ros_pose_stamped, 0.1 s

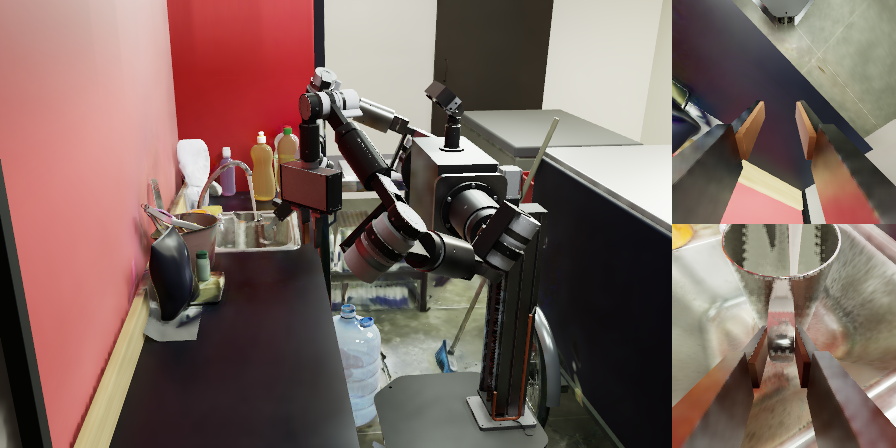R 521 -291 17, 61 -28 -74, -42 -91 -1, 19. L 430 445 251, -1 0 -100, -67 74 1, 28. Camera 512 1775 774, -9 -93 -34, -99 10 0
right_pose: {position: {x: 0.5210, y: -0.2907, z: 0.0172}, orientation: {x: 0.911, y: -0.199, z: 0.354, w: 0.074}}
right_gripper: {position: 0.0189}
left_pose: {position: {x: 0.4305, y: 0.4450, z: 0.2510}, orientation: {x: 0.358, y: -0.934, z: -0.002, w: 0.003}}
left_gripper: {position: 0.0280}

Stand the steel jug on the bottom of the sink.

right_pose: {position: {x: 0.5210, y: -0.2917, z: -0.0108}, orientation: {x: 0.911, y: -0.200, z: 0.353, w: 0.076}}
right_gripper: {position: 0.0000}
left_pose: {position: {x: 0.4304, y: 0.4448, z: 0.2508}, orientation: {x: 0.359, y: -0.933, z: -0.003, w: 0.003}}
left_gripper: {position: 0.0281}
